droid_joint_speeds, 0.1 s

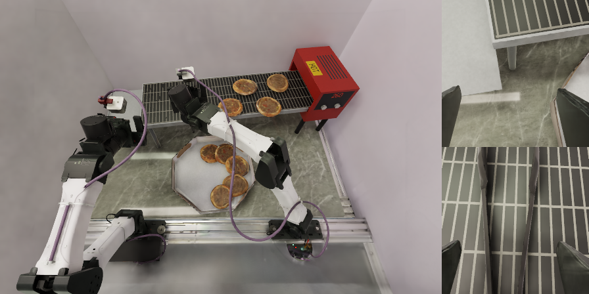R joints 52 128 127 -23 40 15, 453 112 270, 93 15 -33, 17 -99 3, 82. L joints -2 49 57 -34 1 0, 285 295 288, 90 -3 -44, -4 -100 0, 81. Camera -121 -3 856, 51 -1 -86, -1 -100 1

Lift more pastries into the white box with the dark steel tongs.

[0.01, 0.02, -0.02, 0.03, 0.02, -0.03, 0.04, 0.00, 0.00, 0.00, 0.00, 0.00, 0.00, 0.05]
